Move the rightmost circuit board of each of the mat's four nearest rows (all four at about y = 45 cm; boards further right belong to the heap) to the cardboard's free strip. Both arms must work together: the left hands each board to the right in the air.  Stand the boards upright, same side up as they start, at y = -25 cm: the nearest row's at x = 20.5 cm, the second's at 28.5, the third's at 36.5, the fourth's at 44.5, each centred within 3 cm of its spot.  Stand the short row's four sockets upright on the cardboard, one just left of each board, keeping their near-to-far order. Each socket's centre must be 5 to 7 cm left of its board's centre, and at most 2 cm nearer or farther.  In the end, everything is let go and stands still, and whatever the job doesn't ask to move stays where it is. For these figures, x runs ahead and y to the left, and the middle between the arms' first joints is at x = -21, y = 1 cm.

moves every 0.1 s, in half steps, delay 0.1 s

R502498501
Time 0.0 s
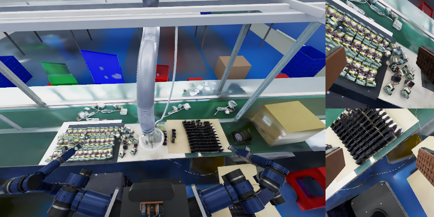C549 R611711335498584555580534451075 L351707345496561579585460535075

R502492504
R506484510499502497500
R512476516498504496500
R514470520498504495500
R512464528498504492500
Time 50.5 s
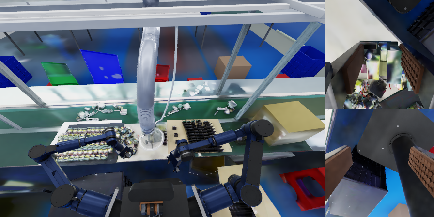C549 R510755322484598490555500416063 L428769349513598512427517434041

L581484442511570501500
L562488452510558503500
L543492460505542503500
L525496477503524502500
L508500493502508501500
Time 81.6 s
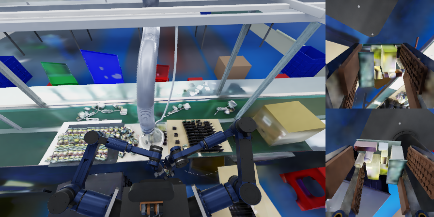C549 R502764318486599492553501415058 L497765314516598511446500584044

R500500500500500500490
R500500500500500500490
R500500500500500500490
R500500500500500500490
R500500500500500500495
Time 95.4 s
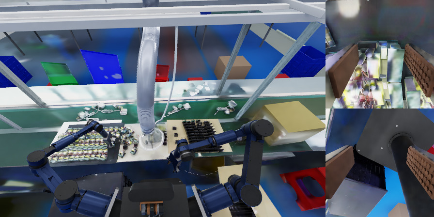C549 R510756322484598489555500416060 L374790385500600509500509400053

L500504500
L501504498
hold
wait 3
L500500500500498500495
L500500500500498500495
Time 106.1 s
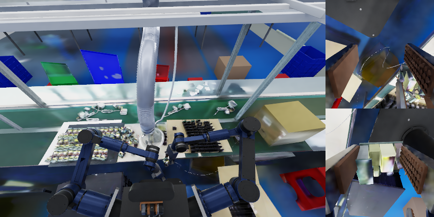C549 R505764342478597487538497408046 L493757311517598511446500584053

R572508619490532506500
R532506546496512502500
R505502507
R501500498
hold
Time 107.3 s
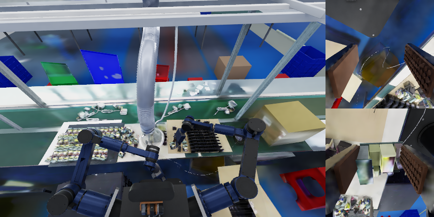C549 R519767373471595486519492402046 L493757311517598511446500584053

R543526610499510502500
R553530609497510501500
R561532604497510501500
R567532593499510502500
R567530577499510502500
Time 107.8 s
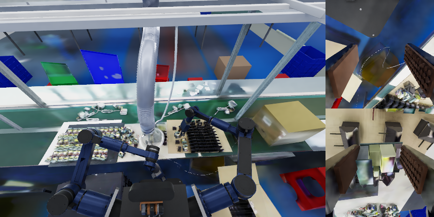C549 R533774402468594488511491401046 L493757311517598511446500584053

R559526561499508502500
R544522544499506502500
R526514524
R508504507
hold
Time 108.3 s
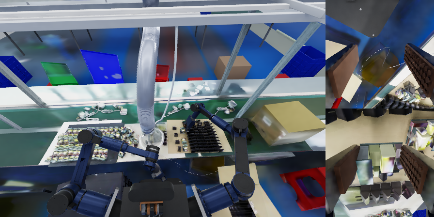C549 R545779415466594489506490401046 L493757311517598511446500584053

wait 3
R502526501
R502574501501500498500
R502582497
R501542494
R501508498
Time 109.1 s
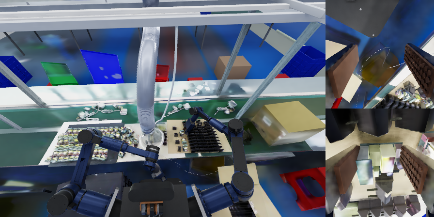C549 R545791414467594489506490401046 L493757311517598511446500584053

hold
hold
hold
R500500500501500498516
R500500500501500498516
R500500500500500500512
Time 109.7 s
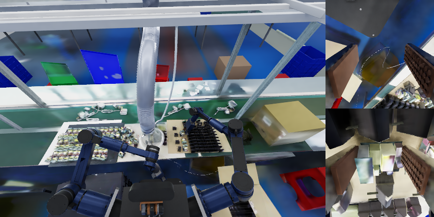C549 R545792414467594489506490401048 L493757311517598511446500584053

hold
hold
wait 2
R503488502
R508478502
R510474503
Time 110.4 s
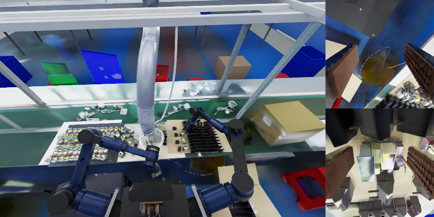C549 R546790415468594489506491401060 L493757311517598511446500584053

R509474505
R509474505
R510474503
R510474503
R507478504
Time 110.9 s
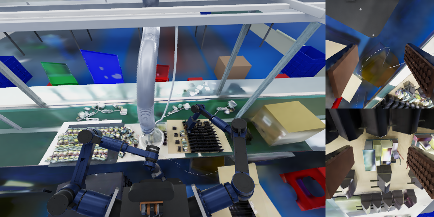C549 R548783416468594489506491401060 L493757311517598511446500584053

R503488502
hold
hold
hold
R498498496
R487492486500498500500
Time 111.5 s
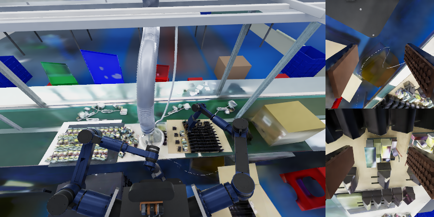C549 R549781416468594489506491401060 L493757311517598511446500584053

R477482471500494500500
R472474456502494501500
R467468440502492501500
R467464428502490501500
R468464419502490501500
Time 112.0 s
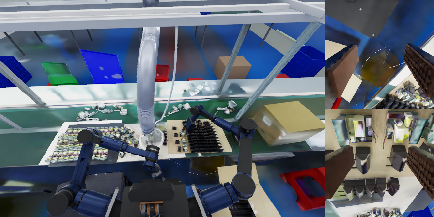C549 R541775403468594488512491401060 L493757311517598511446500584053

R470466412502490501500
R473470409502492501500
R480474413502492501500
R488480424502492501500
R491486442502494501500
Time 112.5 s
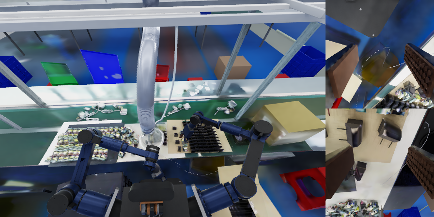C549 R534767379468594486520492402060 L493757311517598511446500584053

R496492466
R500496488
hold
hold
hold
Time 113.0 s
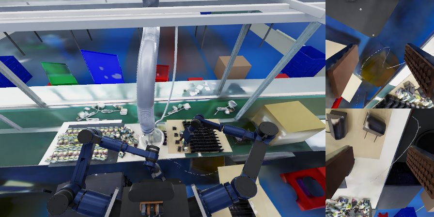C549 R533766373468594486522493403060 L493757311517598511446500584053

hold
R475490479501494498500
R422466423504482498500
R380448356506468497500
R385450310512460491500
R426468302517460487500
R473488333515466486500
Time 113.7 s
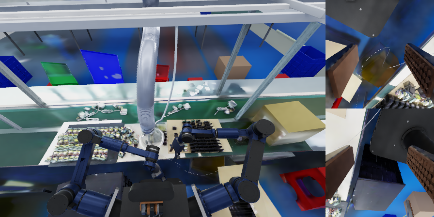C549 R511756340477596486543497410060 L493757311517598511446500584053

R499500401510478490500
R501500466505490496500
R499500493
hold
hold
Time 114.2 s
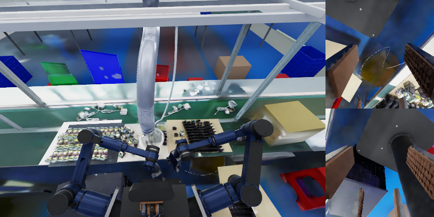C549 R510755322485598489554500416060 L493757312517598511446500584053

hold
L498500503500498500500
L488498516498490496500
L472494533495480493500
L457494547493472492500
L444496553493464489500
L431500557491458488500
L419504558489454487500
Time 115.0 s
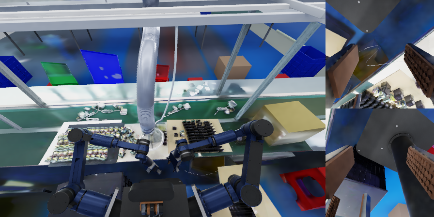C549 R510755322485598489554500416060 L482756322521597510427509568053

L410510553489450487500
L404516544490450490500
L400520538489450491500
L404522528491452492500
L410522516492456493500
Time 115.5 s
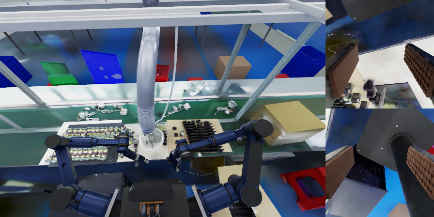C549 R510755322485598489554500416060 L457760334527596512406523526053

L421520506492462493500
L435516502494468494500
L450512499497476498500
L471508498498486499500
L491504500
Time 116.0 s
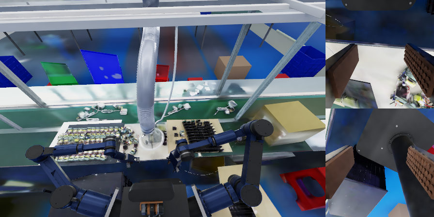C549 R510755322485598489554500416060 L440765335527595515404528496053

hold
hold
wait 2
L496500511498494499500
L485504547497476498500
L468510588492456498500
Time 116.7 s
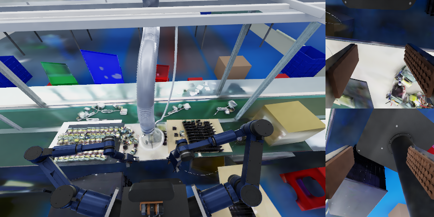C549 R510755322485598489554500416060 L438765338527595516405528490053

L447518622489438496500
L419526643490422494500
L388534653489414496500
L357542651490410497500
L335546636492408498500
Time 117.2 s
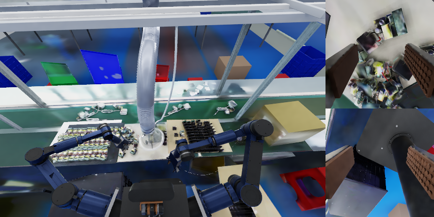C549 R510755322485598489554500416060 L417772374518596522436528428053

L322546615491412500500
L324542591495420502500
L342534564499432502500
L376526540499450502500
L425516519499472502500
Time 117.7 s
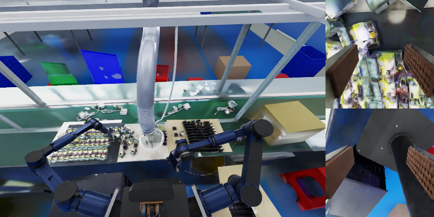C549 R510755322485598489554500416060 L372782400500597525503525403053

L474506506499492502500
hold
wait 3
L501504498
L502508497
L499508497
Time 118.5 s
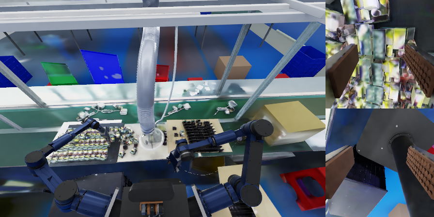C549 R510755322485598489554500416060 L365784402497597524511524404053

L499506497
L499506497
L501506498
L501506498
L501506498
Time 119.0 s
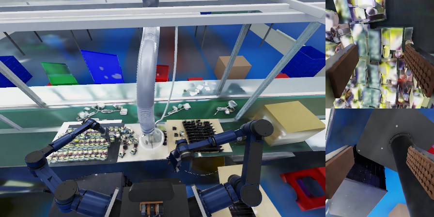C549 R510755322485598489554500416060 L365785401497597524511524404053

L501504498
L499504497
L499504497
L501504498
L501504498
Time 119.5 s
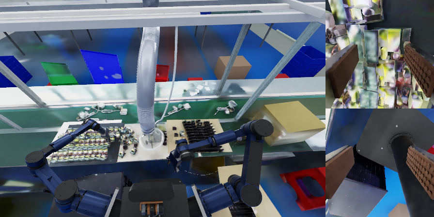C549 R510755322485598489554500416060 L365787400497597524511524404053

L501504498
L501506498
L501506498
L501504498
hold
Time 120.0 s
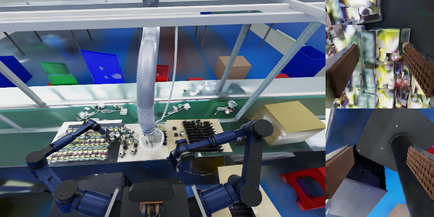C549 R510755322485598489554500416060 L365788400497597524511524404053

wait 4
L500502500
L502504501
L503506499
L502506497
L500506496
L500506496
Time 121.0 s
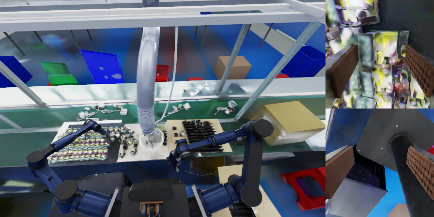C549 R510755322485598489554500416060 L366789400497597524511524404053

L501504494
L504500493
L505500491
L505500491
L506498490
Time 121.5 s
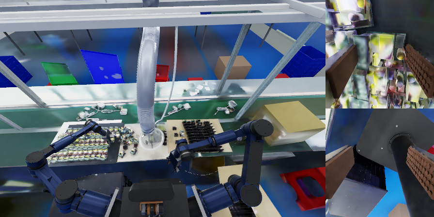C549 R510755322485598489554500416060 L368790398497597524511524404054

L505498491
L503496499498500499500
L500494504497500498500
L501494507496500500500
L501494507496500500500
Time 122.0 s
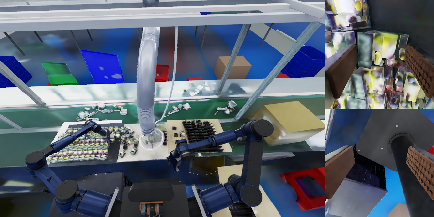C549 R510755322485598489554500416060 L368789397497597522512522403054

L507494504488500498500
L509494500477500496500
L511494501474500497500
L511494504476500498500
L511494504476500498500
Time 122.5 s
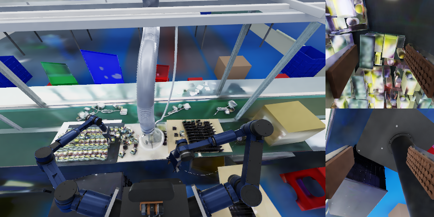C549 R510755322485598489554500416060 L369787397499600504512505401054

L512494502477500496500
L508498502488500498500
L503500502
hold
hold
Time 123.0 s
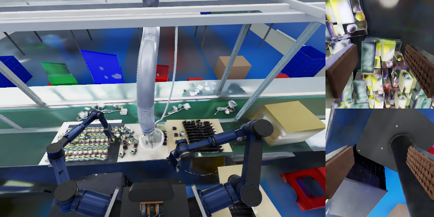C549 R510755322485598489554500416060 L370787398501600492512492401054

L498502496500512500500
L495504493500522500500
L497504494500516500500
L499506497500506500500
L498508499
L500508500
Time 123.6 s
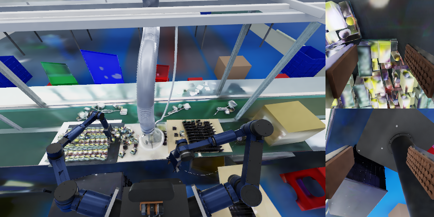C549 R510755322485598489554500416060 L371787396500600491500491400054

L500508500
L500506500
L500504500
L500504500
L500504500
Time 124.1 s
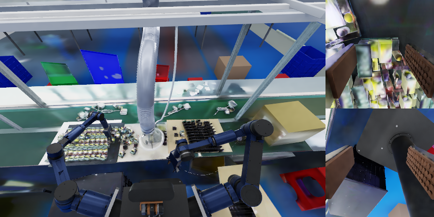C549 R510755322485598490554500416060 L370789396500600491501491400054

L500506500
L500506500
L500504500
L500504500
L500506500
